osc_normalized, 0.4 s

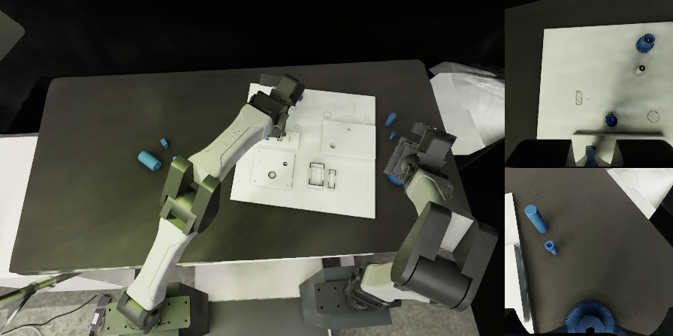R 295 -427 25, 54 -33 -77, -52 -85 0, 53. L 442 -82 39, 51 -4 -86, -23 -97 -9, 7. Camera -20 -8 877, 40 -2 -92, -9 -100 -1

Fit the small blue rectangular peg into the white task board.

[0.000, 0.000, 0.000, 0.000, 0.000, 0.000, -0.43, 0.002, -0.020, -0.005, -0.028, 0.003, -0.003, 1.00]
